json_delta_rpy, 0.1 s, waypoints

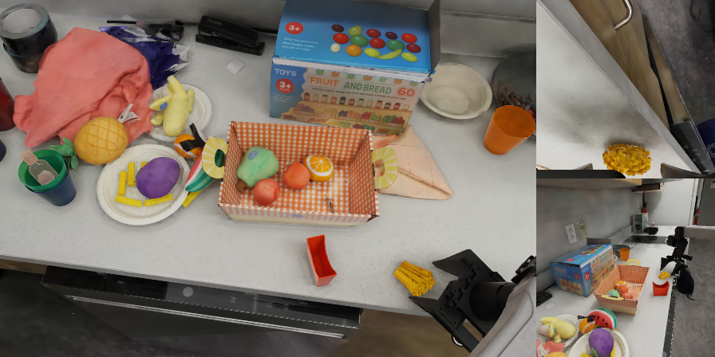R 420 -235 34, 24 33 -91, -85 53 -3, 74. Camera 156 -1 769, 50 6 -86, 13 -99 0

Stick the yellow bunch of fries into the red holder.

{"arm": {"position": {"x": -0.3, "y": 1.7, "z": -14.6}, "rotation": {"roll": 1.2, "pitch": 0.3, "yaw": 0.2}}}
